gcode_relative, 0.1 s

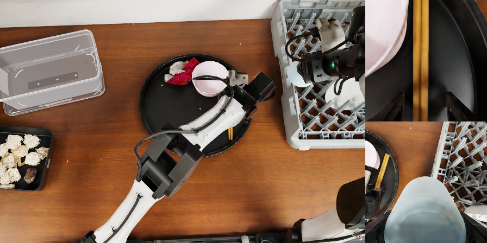R 418 -298 240, 47 10 -88, 19 -98 -1, 64. L 422 -128 19, 45 -2 -89, -7 -100 -2, 44. Camera 28 47 893, 37 -2 -93, -5 -100 0

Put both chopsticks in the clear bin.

T1 G91 G1 X0.0 Y0.0 Z0.0 A0.0 B0.0 C0.0 S58.9
T2 G91 G1 X0.0 Y0.0 Z0.0 A0.0 B0.0 C0.0 S38.6
